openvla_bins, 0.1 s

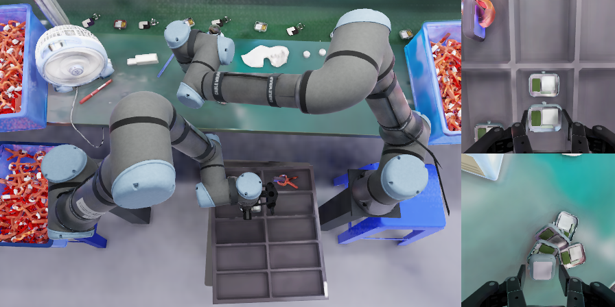R -91 -237 1237, 19 32 93, 77 53 -34, 51. L 57 191 1277, 1 32 95, 4 95 -32, 49. Camera 1134, 1 -32 -95

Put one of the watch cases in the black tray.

128 128 128 128 128 128 147 128 128 129 128 128 128 98
